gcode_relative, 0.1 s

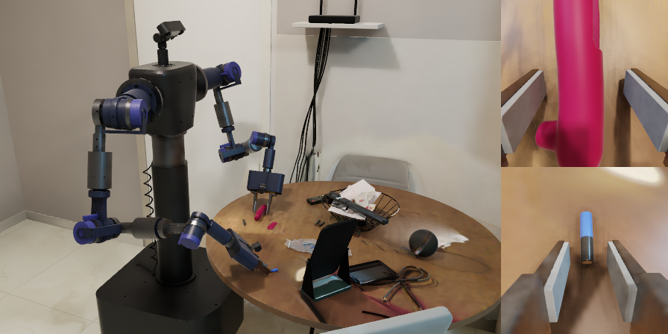R 517 -381 21, 57 42 -71, 60 -80 1, 27. L 356 53 19, 1 -49 -87, -100 -2 0, 55. Camera 937 -1678 887, -32 88 -34, 94 34 0

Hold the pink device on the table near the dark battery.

T1 G91 G1 X0.0 Y0.0 Z0.0 A0.0 B0.0 C0.0 S24.6
T2 G91 G1 X-0.3 Y1.0 Z-0.7 A0.0 B0.0 C0.0 S54.1
